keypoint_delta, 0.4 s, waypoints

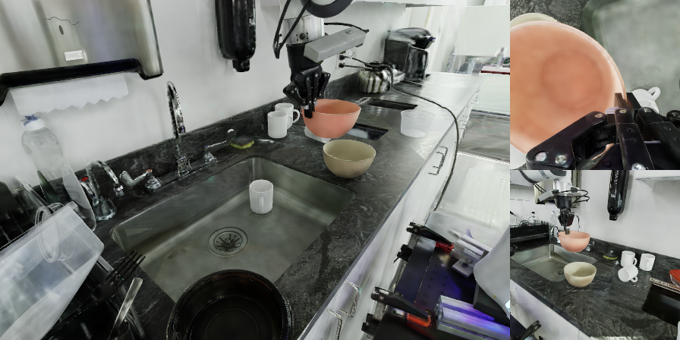R 130 210 660, 16 98 10, -82 19 -54, 4. Camera 570, -1 49 87, 100 3 0

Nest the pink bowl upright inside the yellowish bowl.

R557526520500500502508499507
